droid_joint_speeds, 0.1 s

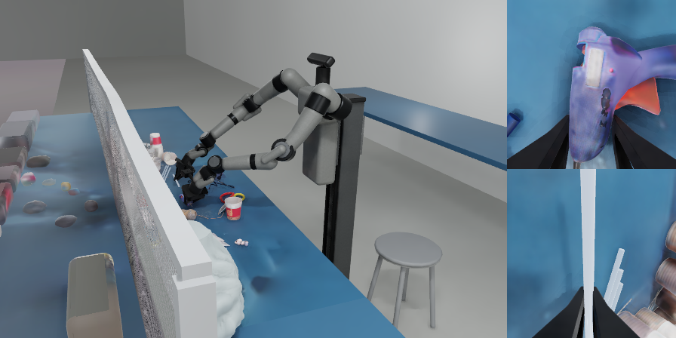R joints -41 46 -56 -66 -17 10 -22, 562 -368 41, 57 -5 -82, 82 -4 57, 6. L joints -30 -5 -36 -58 -19 31 -47, 557 -107 31, 19 -54 -82, -96 -27 -5, 35. Camera 938 1687 843, -33 -88 -34, -93 36 0

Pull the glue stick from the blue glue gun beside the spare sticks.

[-0.01, 0.16, -0.03, -0.15, 0.37, 0.45, -0.10, 1.00, 0.02, -0.12, 0.11, 0.23, -0.12, -0.17, 0.04, 1.00]
